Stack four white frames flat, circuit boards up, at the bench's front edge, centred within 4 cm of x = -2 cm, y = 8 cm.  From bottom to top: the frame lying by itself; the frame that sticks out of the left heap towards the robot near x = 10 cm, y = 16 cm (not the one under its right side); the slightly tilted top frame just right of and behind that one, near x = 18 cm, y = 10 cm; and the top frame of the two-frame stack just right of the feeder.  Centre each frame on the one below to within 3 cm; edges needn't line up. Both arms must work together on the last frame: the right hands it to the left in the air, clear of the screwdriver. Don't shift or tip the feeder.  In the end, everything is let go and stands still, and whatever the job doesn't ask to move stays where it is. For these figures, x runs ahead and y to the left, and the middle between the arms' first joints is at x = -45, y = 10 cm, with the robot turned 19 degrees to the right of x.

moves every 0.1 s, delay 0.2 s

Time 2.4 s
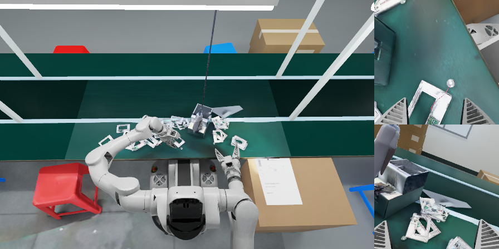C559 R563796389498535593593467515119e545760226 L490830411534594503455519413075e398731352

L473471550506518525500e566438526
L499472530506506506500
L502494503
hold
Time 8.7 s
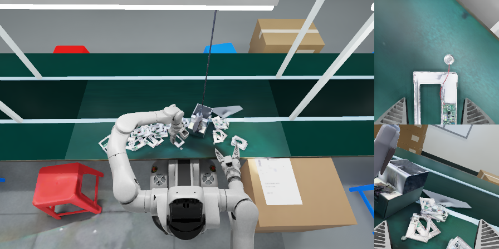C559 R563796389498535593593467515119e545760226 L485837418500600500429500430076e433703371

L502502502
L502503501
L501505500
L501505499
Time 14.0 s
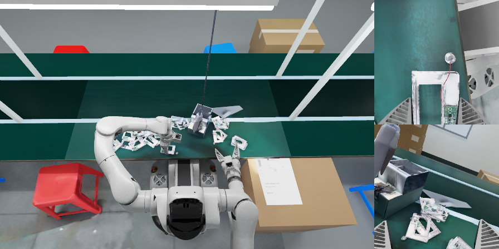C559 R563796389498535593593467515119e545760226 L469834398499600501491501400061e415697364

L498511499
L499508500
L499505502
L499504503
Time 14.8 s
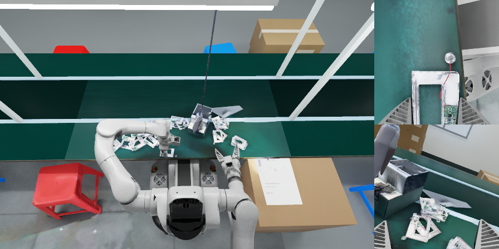C559 R563796389498535593593467515119e545760226 L468839396500600500493500400061e414701365

L499500502
L499500502
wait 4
L500500500500500500514
L500499500500500500508
L500492500
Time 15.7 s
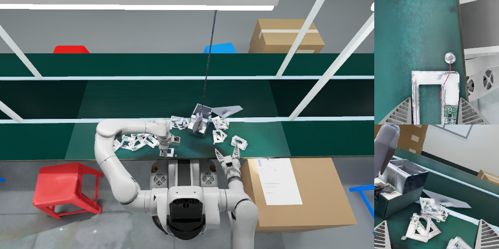C559 R563796389498535593593467515119e545760226 L468839396500600500493500400066e414701365

L500485500
L497473502500502500500
L492464504500504500500
L476472519501513500500
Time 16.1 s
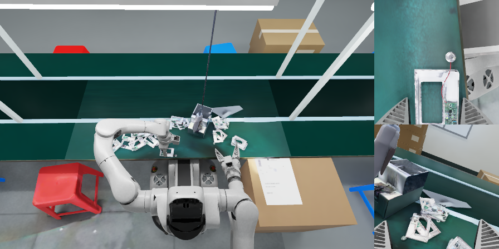C559 R563796389498535593593467515119e545760226 L467834396499600500492500400069e412697363

L462482531501521499500
L460486535500522499500
L462488534501522499500
L468492527501518499500
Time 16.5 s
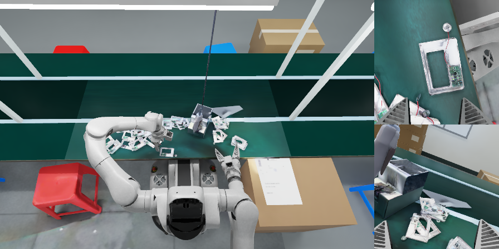C559 R563796389498535593593467515119e545760226 L453827406499600500467500405069e407690358

L473493521500514499500
L482495514499509499500
L489497508499506499500
L495499504500503500500
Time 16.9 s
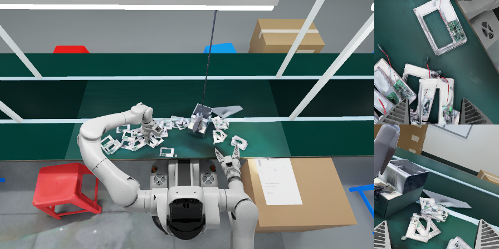C559 R563796389498535593593467515119e545760226 L441824415500600501448501415069e404689355

L498500500
hold
hold
hold
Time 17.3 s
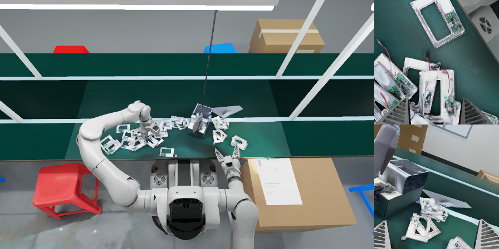C559 R563796389498535593593467515119e545760226 L440824416500600501446501416069e403690355

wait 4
L506507495
L513513489500498500500
L514519488
L512519489499498499500
L510517491
L507514495
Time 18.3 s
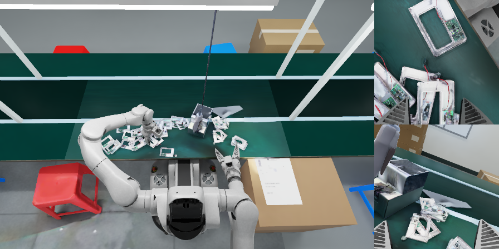C559 R563796389498535593593467515119e545760226 L444830412500600501448501415069e404691357

L504512497
L503510499
L501509501
L501507501
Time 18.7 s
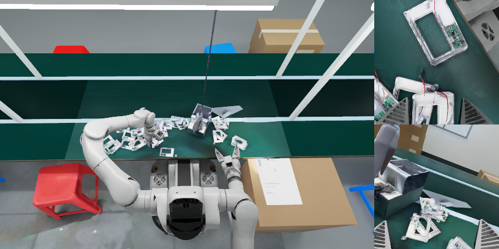C559 R563796389498535593593467515119e545760226 L445835410500600500448500415069e405694358

L501506501
L500506502
L500506502
L500506502
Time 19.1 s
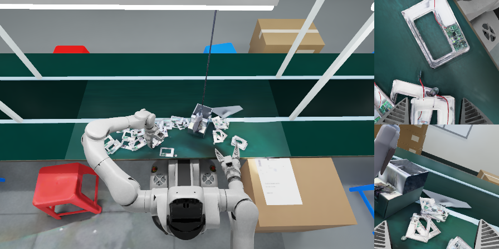C559 R563796389498535593593467515119e545760226 L446837410500600500448500415069e406695359

L500504502
L500502501
hold
hold
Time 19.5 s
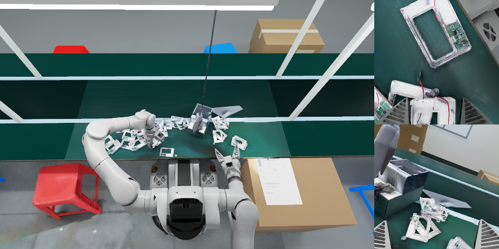C559 R563796389498535593593467515119e545760226 L446838410500600500448500415069e406696359

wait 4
L500500501500500500495
L500500501500500500495
L500500501500500500494
L500500500500500500494
L500499500500500500494
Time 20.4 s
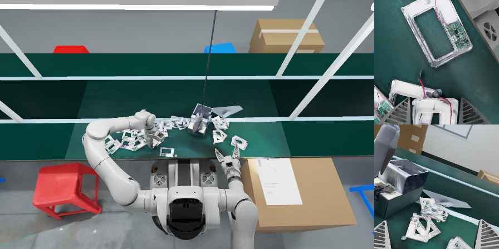C559 R563796389498535593593467515119e545760226 L446839411500600500448500415063e406696359

L500499500500500500495
L500500500500500500495
L503499498500500500507
L506498496
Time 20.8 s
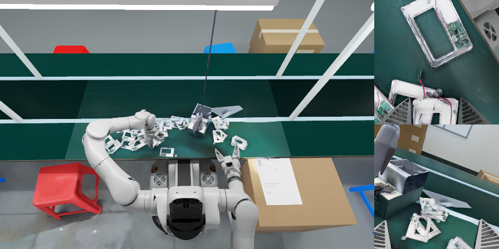C559 R563796389498535593593467515119e545760226 L446839411500600500448500415062e406696360

L512496493
L516495491
L517487492
L515479492
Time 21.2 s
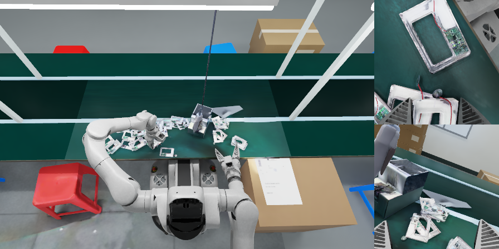C559 R563796389498535593593467515119e545760226 L449838408500600500448500415062e407695359

L511479495
L507483497
L504491498
L502496498
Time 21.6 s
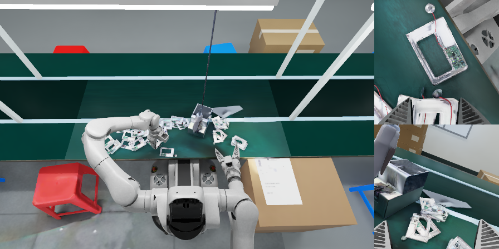C559 R563796389498535593593467515119e545760226 L453831407500600500448500415062e407692358

L502498498
L502499498
L502499498
L502499498
L501499498
hold
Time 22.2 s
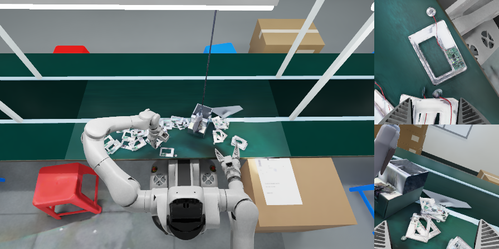C559 R563796389498535593593467515119e545760226 L453830406500600500448500415062e407691358

hold
hold
L509500496500495500500
L518500492500489500500
L529501486501483500500
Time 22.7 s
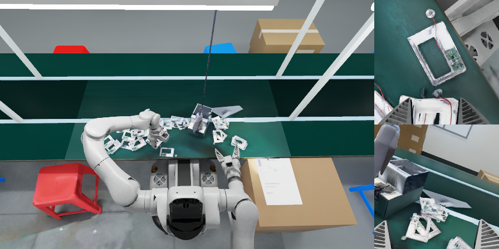C559 R563796389498535593593467515119e545760226 L455830406500600500451500413062e408691359

L535502482500479500500
L534504480500479501500
L532505481500480501500
L523513484499485502500
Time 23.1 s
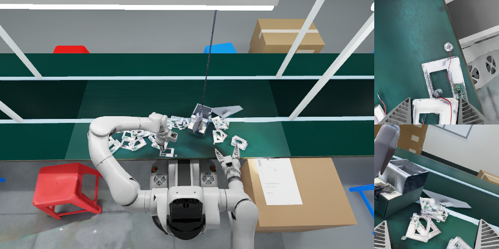C559 R563796389498535593593467515119e545760226 L469829400502600501478502403062e413693362

L514520488499490502500
L507520494500495501500
L502518497
L501513500
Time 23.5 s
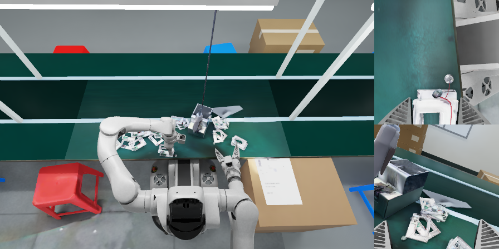C559 R563796389498535593593467515119e545760226 L477834396500600501493501400062e418700366

L500509501
L500505502e506495501
L500504503e507492500
L502500505
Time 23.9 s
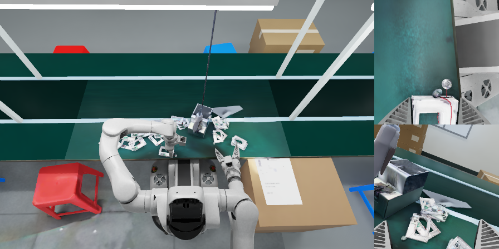C559 R563796389498535593593467515119e545760226 L477838394500600500494500400062e419702367

L502500504
L501501502
L500502502
L500501502
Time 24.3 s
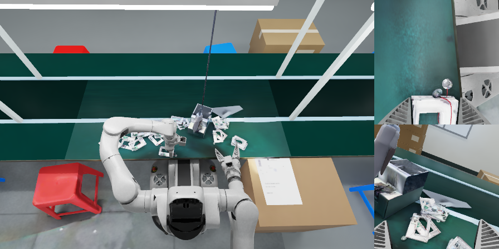C559 R563796389498535593593467515119e545760226 L477837395500600501493501400062e420701367

hold
hold
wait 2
L500500500500500500514
L500499500500500500511
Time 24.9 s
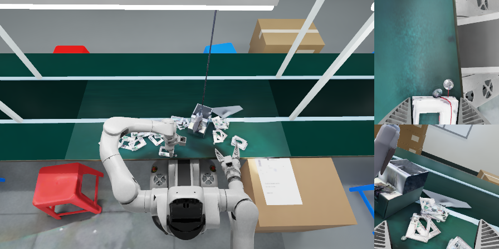C559 R563796389498535593593467515119e545760226 L477838395500600501494501400062e420701367

L500491500500500500506
L500483500
L494472505500499499500e496475492
L488463513500497499500e492469488
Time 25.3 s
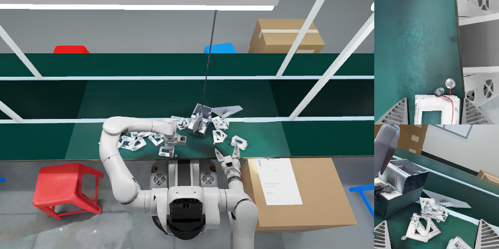C559 R563796389498535593593467515119e545760226 L477835396500600501493501400072e420698366

L474471534502492499500
L461485549503488498500
L456492554503487498500
L457492554503487498500
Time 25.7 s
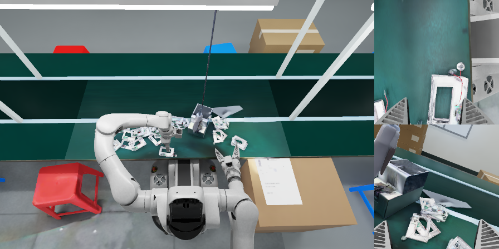C559 R563796389498535593593467515119e545760226 L467825407502600503503503400072e416691363

L458493552503487498500
L459494549503488498500e488512498
L466496540503490498500e491513500
L473499529501492498500
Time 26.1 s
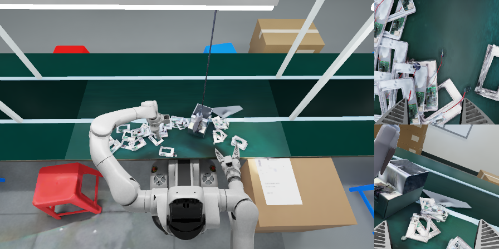C559 R563796389498535593593467515119e545760226 L449822429503600508521508402072e412692361

L482499519501495499500
L489500513501497500500
L495500505
hold
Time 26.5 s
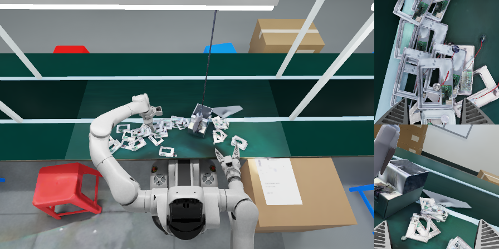C559 R563796389498535593593467515119e545760226 L441821438504599511529509405072e410695361

hold
hold
hold
hold
hold
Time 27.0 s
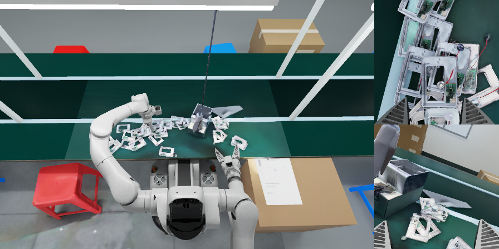C559 R563796389498535593593467515119e545760226 L440821438504599511529509405072e411696362

L507507500
L514513500499499499500
L514516501
L509517501
L507515501
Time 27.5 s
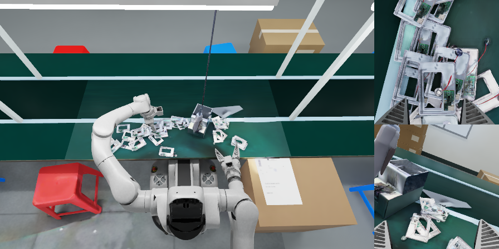C559 R563796389498535593593467515119e545760226 L444825439504599510529508405072e412698363

L505512501
L503510501
L502508501
L503506501
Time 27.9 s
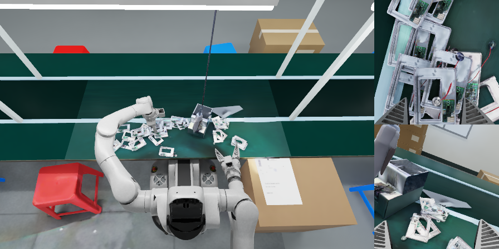C559 R563796389498535593593467515119e545760226 L445831439504599510530508405072e414701365

L503504502
L503504502
L503504502
L503504502
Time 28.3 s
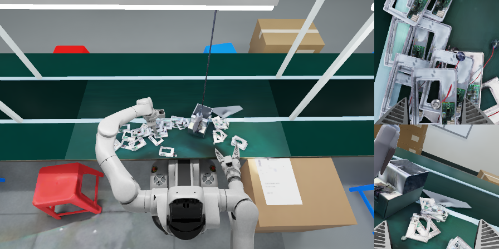C559 R563796389498535593593467515119e545760226 L445833439504599510530508405072e415703366

L503503502
L502501502
L502499502
L502499502
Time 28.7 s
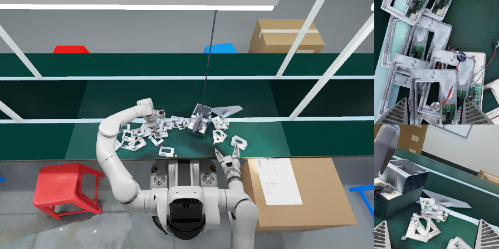C559 R563796389498535593593467515119e545760226 L445835439504599510530508405072e415704366

L502499502
L502499502
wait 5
L500500500500500500495
L500500500500500500495
L500500500500500500494
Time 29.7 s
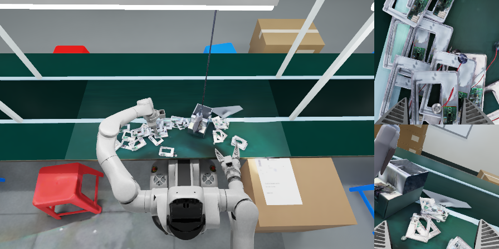C559 R563796389498535593593467515119e545760226 L446834439504599510530508405070e415704366

L500500500500500500494
L500500500500500500494
L500500500500500500494
L500500500500500500495
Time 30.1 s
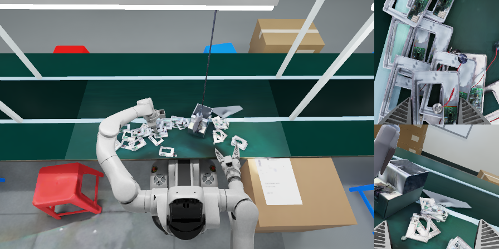C559 R563796389498535593593467515119e545760226 L446834439504599510530508405062e415704366

L500500500500500500495
L500496500500500500507
L500493500
L500486499
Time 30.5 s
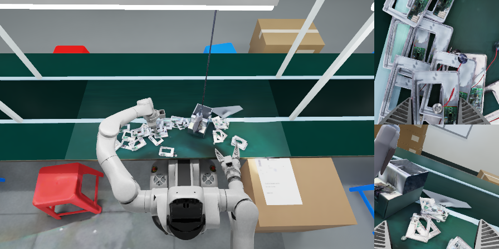C559 R563796389498535593593467515119e545760226 L446834440504599510530508405061e415703366

L500482497
L498482498
L498484498
L498491498
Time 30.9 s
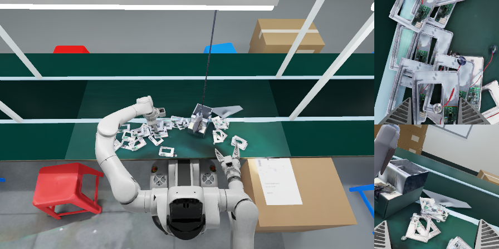C559 R563796389498535593593467515119e545760226 L446828440505599511530509405061e415700365

L497498498
L497501497
L497501497
L497501497
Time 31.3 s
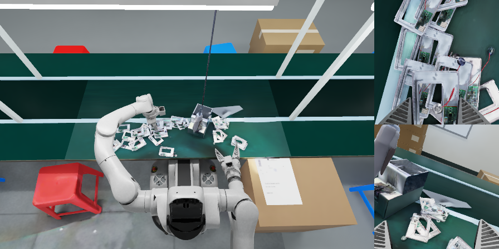C559 R563796389498535593593467515119e545760226 L446825440505599511530509405061e414699365

L497501497
L498501497
L499500498
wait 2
L505501488500503501500
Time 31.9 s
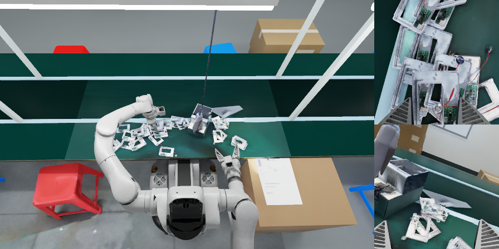C559 R563796389498535593593467515119e545760226 L446826440504599510530508405061e414698364

L511502476499506501500
L518502462498509502500
L523502453497512502500
L527502444497514502500
L529502440497515502500e491499496
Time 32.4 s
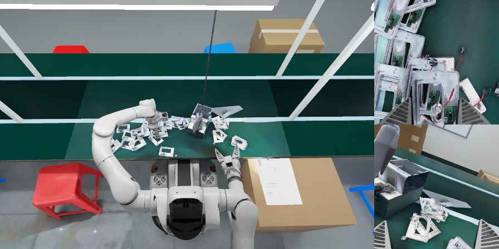C559 R563796389498535593593467515119e545760226 L453827425503600506518506402061e412696363

L526503444497514502500e495503498
L523504451497512502500
L518509466498509501500
L514514477499506500500
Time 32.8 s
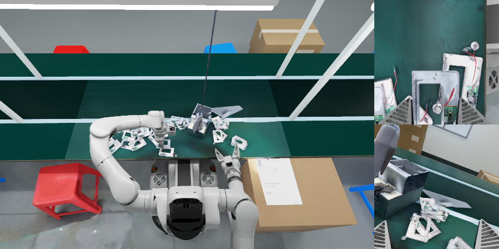C559 R563796389498535593593467515119e545760226 L464828402501600501499501400061e410696362

L508516488
L505514495
L503510499
L502507501
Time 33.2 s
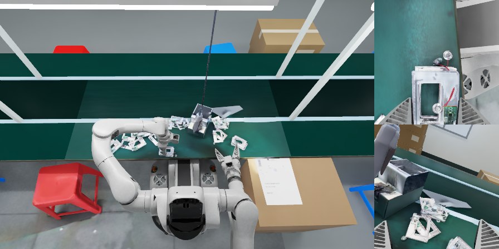C559 R563796389498535593593467515119e545760226 L467834396500600500493500400061e411699363

L502504503e506498502
L502503503e506496502
L503500503
L503500503
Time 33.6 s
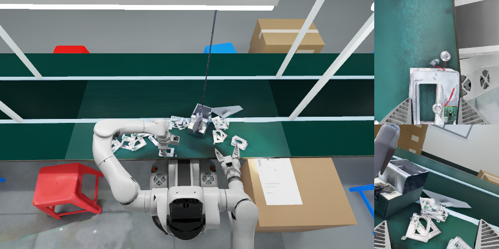C559 R563796389498535593593467515119e545760226 L467836395500600499494499400061e412700364

L503500503
L503500503
L503500503
L502500502
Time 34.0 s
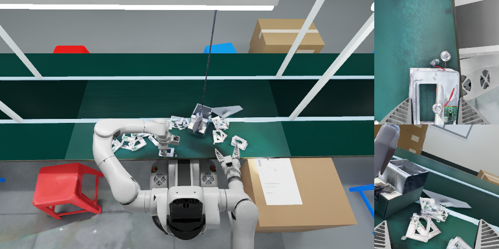C559 R563796389498535593593467515119e545760226 L467836395500600500494500400061e412699364

hold
hold
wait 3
R501503502498497503460 L500499500500500500519
R503505504495495506460 L500499500500500500519
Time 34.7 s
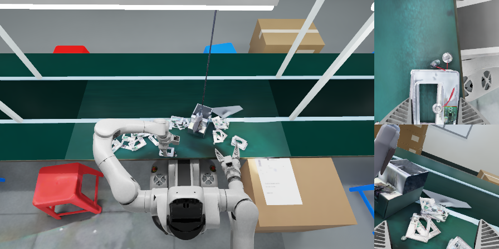C559 R563796389498535593593467515119e546762227 L468836396501600500493500400061e413699364

R506506508492493510480 L500495500500500501512
R507507511491490514500 L500490500
R507506514490488516500 L500480500500500500500
R507508516489487517500 L501472499500500498500
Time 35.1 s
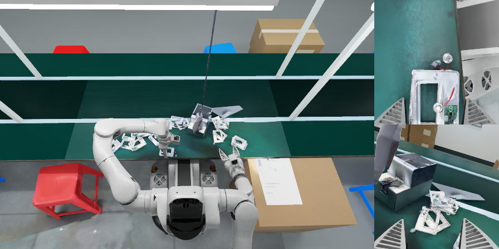C559 R565801390482546587594483529078e553775239 L468835396500600500493500400079e412697363

R507509520487488516500 L502477499499500492500
R508512521485490514500 L504484500499500486500
R504517527483498505500 L504491500499500483500
R501523531484505497500e566487550 L505495499499500482500
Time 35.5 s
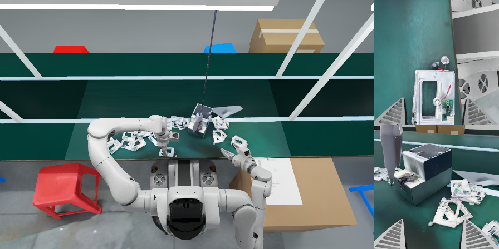C559 R566808395456555571588513545078e574791265 L469827396511599499493500400079e405694358

R500511520489505495500 L502498499499500490500
R500519518486510489500e577458534 L502498498499500490500
R499526521482515483500e572457559 L504498498499500486500
R495532523478519479500e578442575 L503498498498499484500
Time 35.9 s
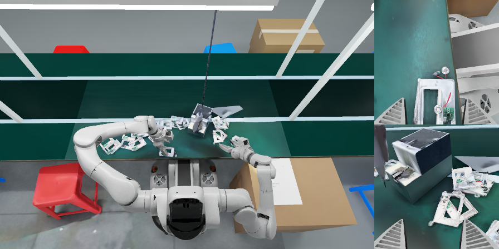C559 R565812404460564565590517539078e592789282 L471825396530595499493501400079e393698349

R497536523473523474500e590413594 L502498499498500484500
R506538519471525472500e597381605 L501499499498500487500
R528546511468531470500e594355613 L500501499499500490500
R566555499466536468500e580353601 L500501498499500494500
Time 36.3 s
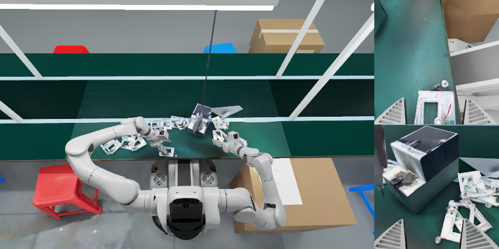C559 R545812414460566563589514542078e604781295 L473823396550587497493501400079e385703342

R610560495467543466500e565356581 L499501498499500496500
R638556494471544467500e551376554 L499501498
R644545495476543471500e539397532 L499501498
R638531498482539476500e530418515 L499501498
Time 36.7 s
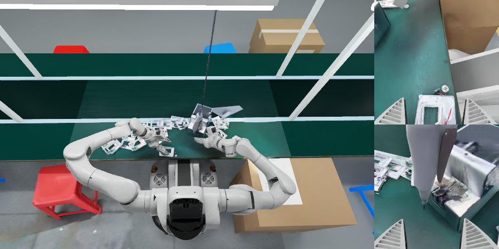C559 R526818415466577554590510543078e616763317 L473823396556583497494501400079e383706340

R623517500487534481500e523437503
R597503504493528486500e516456496
R563490510498518492500e509475494
R526482516503508497500e503492497
